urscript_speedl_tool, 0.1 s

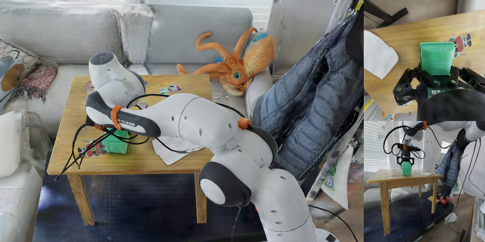R -221 916 739, -1 100 2, -100 -1 10, 77. Camera 966, 1 76 66, 100 -1 0

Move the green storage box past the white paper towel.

speedl(in_tool([0.001, -0.003, 0.013, 0.03, 0.03, 0.01]), a=5)
rq_move(149)
